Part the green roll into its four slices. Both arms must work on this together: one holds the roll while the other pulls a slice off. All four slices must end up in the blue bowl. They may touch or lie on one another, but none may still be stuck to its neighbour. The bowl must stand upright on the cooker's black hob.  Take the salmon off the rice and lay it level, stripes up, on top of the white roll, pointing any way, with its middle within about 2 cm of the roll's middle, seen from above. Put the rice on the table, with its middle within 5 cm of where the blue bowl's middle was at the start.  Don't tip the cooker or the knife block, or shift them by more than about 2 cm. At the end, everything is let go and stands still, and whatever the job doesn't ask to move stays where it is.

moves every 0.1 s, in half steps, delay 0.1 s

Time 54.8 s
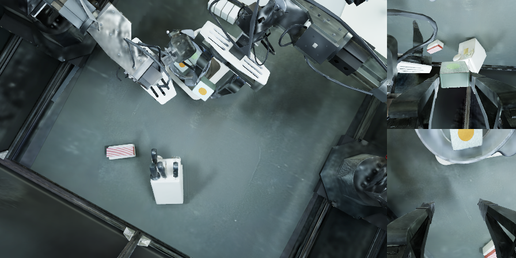C585 R473669295498598521556518419058 L504636280456583465580518443036

R470508464509514491500 L501508522491504496490
R470508464508514489500 L500510525493504495490
R470510464510514488500 L500510525493504495490
R470508461510514488500 L500512525493506495490
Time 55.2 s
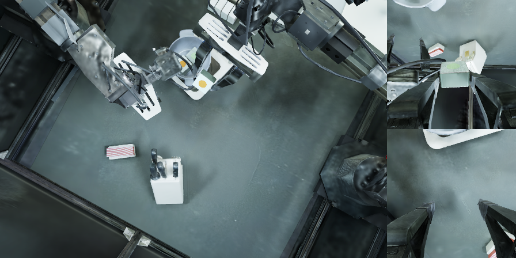C585 R467670289506597525551518416058 L504638285458583462580514441036

R470510461508514489500 L500512530494506497490
R470510461508514489500 L498510530494506497490
R472508460507514487500 L497510529494506497490
R470506461506514486500 L498512530494506497490
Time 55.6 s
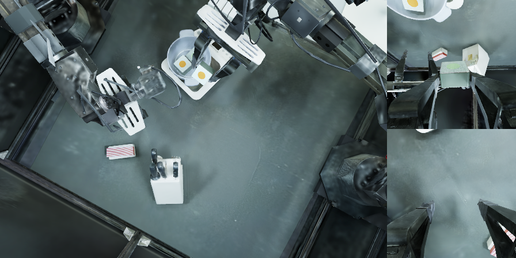C585 R461671281515595528546518413058 L504641290459582461579511439036

R471504459506514486500 L497514529494506497490
R470504457505514484500 L496514531495508498490
R471504454503514485500 L498514530495508498490
R471502450502514483500 L496514531495508498490
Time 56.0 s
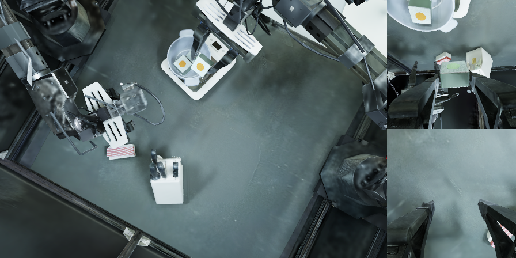C585 R455672275525592529541517410058 L503644296459582461577508437036

R471502450501516481500 L497514533495508498490
R470502448501516481500 L497518533495506498490
R469502446499516480500 L495518534495506498490
R467502447499516480500 L495522534495508498490
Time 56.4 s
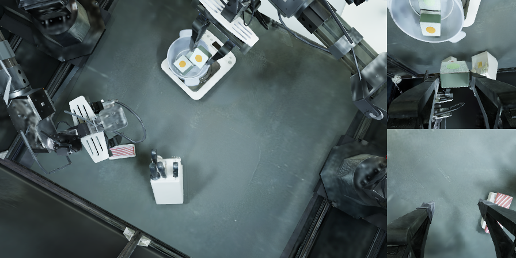C585 R448673266536589527535513407058 L502648302458582460575506434036

R467504447498518479500 L495522534495508498490
R467506450499518476500 L496526531495508498490
R468506449499520476500 L494528531495508498490
R466506448496520475500 L493534529496508500490
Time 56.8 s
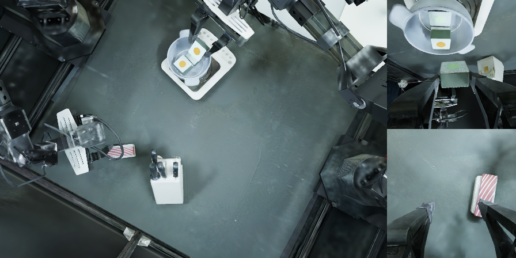C585 R442675259549584522528509404058 L501654309457581460572504431036

R465508451496520475500 L493538524496508500490
R460506451495520473500 L492548515496506500490
R458502450495522473500 L491554509
R479510464496518480500 L491550500
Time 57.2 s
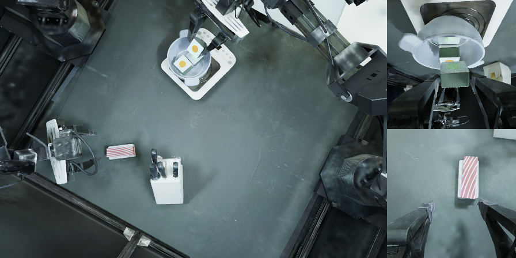C585 R435677251563576514518503402058 L500662313456581460570502428036

R501520477497512486500 L494546492
R516512487498504492500 L496530488
R514506497 L498512488
R512500501 L498502488
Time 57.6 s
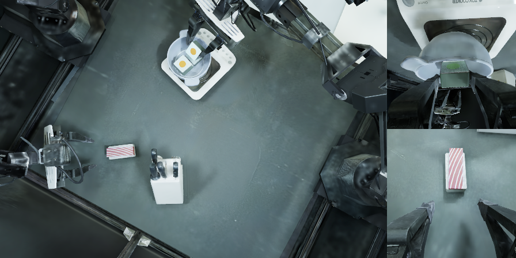C585 R432680247569572507511499401058 L499669314456581461569503428036

R510498502 L498500488
R510500502 L498498488
R510500502 L498498488
R510498502 L499498489497500499515
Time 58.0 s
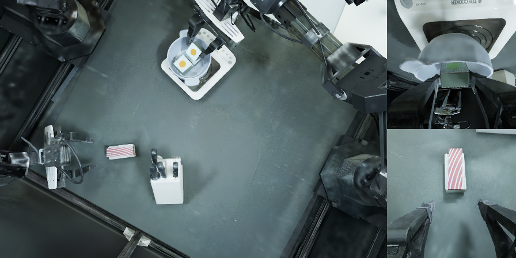C585 R433680247569572507511499401058 L500670314456580460569502428036

R505498502 L498496492498500501515
L497494495500500500513
L496490497
L498492496
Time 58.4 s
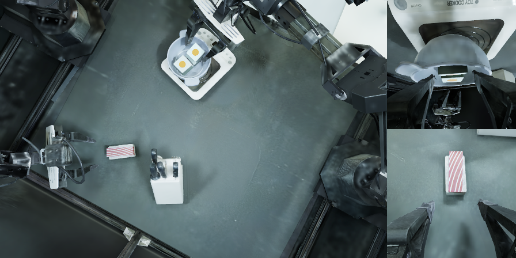C585 R434680247570571508512499401058 L500671313456580459569501428050

L497492499
L501492502
L507464510503500501513
L515442515501500502513
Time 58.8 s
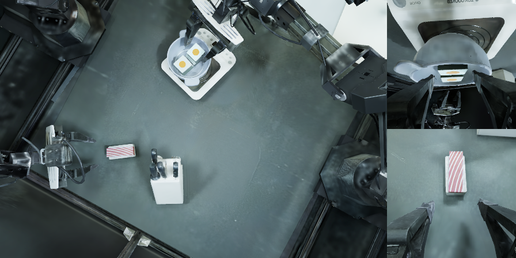C585 R434679247570571508512499401058 L500670312456580459569501428053

L518430522501500502507
L515446524
L521462532
L526472536
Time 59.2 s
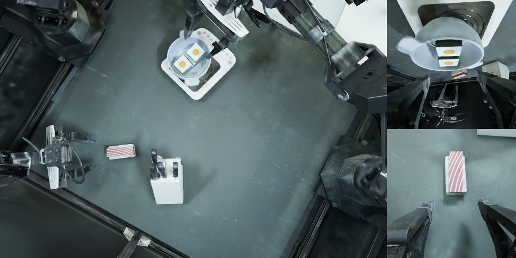C585 R434679247570571508512499401058 L501661313457580458571501429062

L527476538
L526486536
L520494530
L519504526
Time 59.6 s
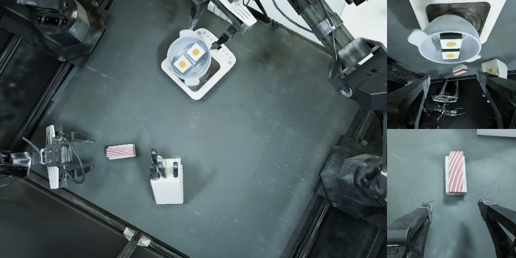C585 R434679247570571508512499401058 L504655317456580459570503429062

L517508523
L517508523
L518508525
L515510524
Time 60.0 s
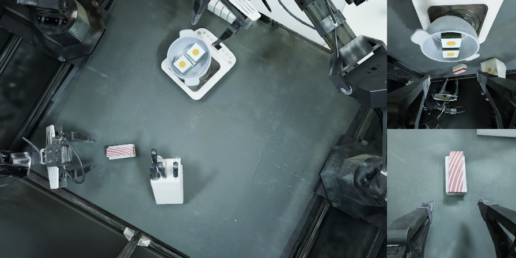C585 R434679247570571508512499401058 L506653318456580459571503429062

L511512521
L508516516
L507516512
L507516512
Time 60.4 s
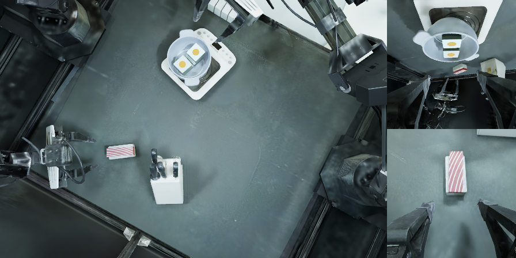C585 R434679247570571508512499401058 L507652320456580460570503429062

L507518512
L506512511
L504508507
hold
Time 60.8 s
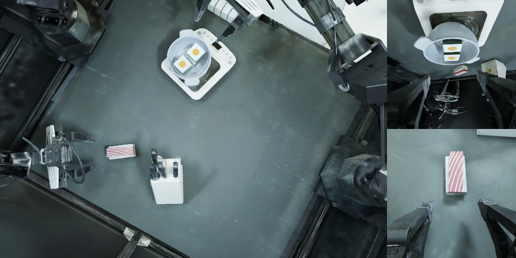C585 R434679247570571508512499401058 L507654321456580459570502428062

hold
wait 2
R523522501
R541544501
R540540504
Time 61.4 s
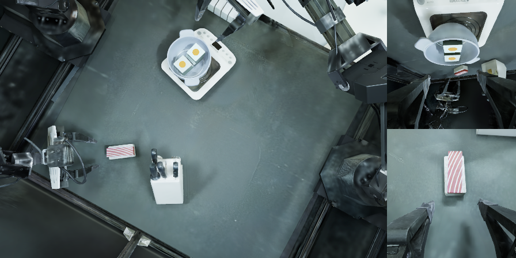C585 R435681247570571507511499401058 L507654321456580459569502428062

R536536504
R532536506
R527530504
R522524504
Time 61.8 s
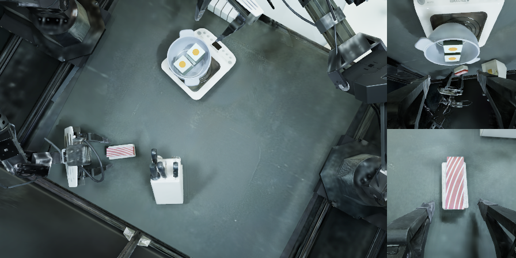C585 R442688247570571508512499401058 L507654321456580459569502428062

R511512503
R504506503
R499502503500502500460
R499502503500502500460
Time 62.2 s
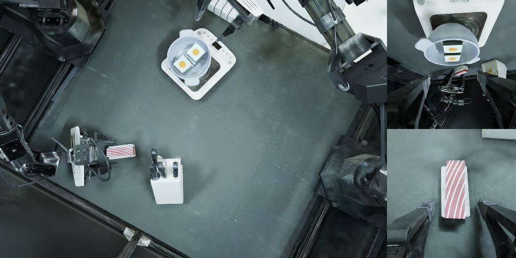C585 R444690247570571508512499401052 L507655321456580459569502428062

R499502503500502500460
R499502503500500500465
R498500501500500500465
R498500501500500500465
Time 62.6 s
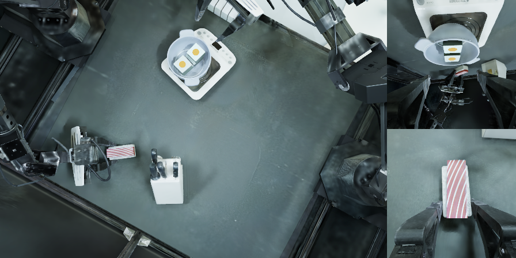C585 R444690247570571507511499401036 L507655321456580459569502428062

R499466503
R501430502
R499436498
R499462494
R498484492
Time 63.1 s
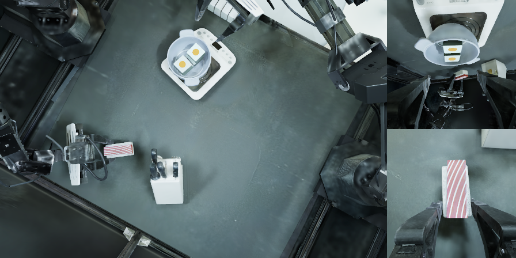C585 R444683249570571509512501401036 L507655321456580459569502428062

R497486490
R499486489
R499486489
R500490491
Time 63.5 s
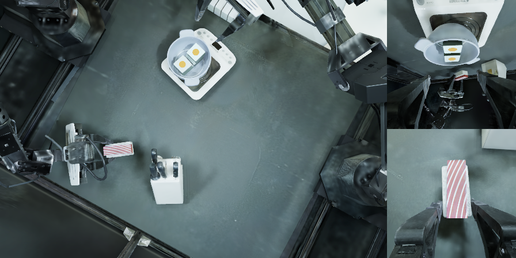C585 R444683249570571509512500401036 L507655321456580459569501428062

R499494494
R499496498
hold
hold
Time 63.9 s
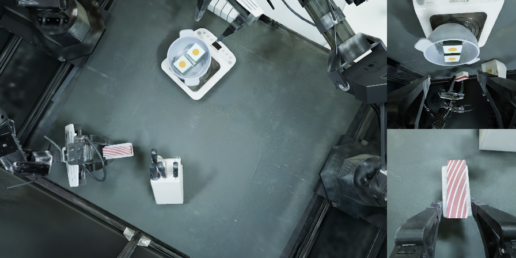C585 R444682248570571508512500401036 L507655321456580459569501428062

hold
hold
R512496510502504504490 L493498486514490497473
R525494521503506505490 L487502471527480495473
R535496531504506507490 L480492454537472496485
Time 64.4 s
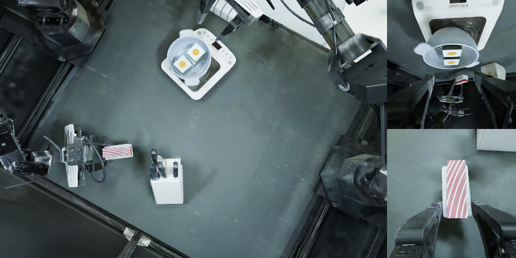C585 R445681248569572506509500400036 L508657321459582461571502430044

R540500538506504506490 L474480446539468497500
R537502539506506506490 L477480449540468499500
R535500540506508506490 L482484453538468498500
R534502539506508506490 L486484457540468499500
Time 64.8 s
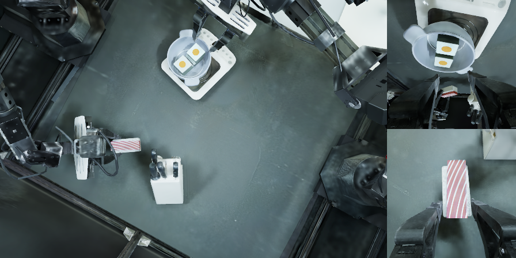C585 R451679252567574505505502400036 L505657312467590472583514446036

R533502537506508506490 L488486456538468500500
R533504537505508504490 L488486456538468500500
R533504537505508504490 L488486456538468500500
R532504535505508504490 L491488457538468500500
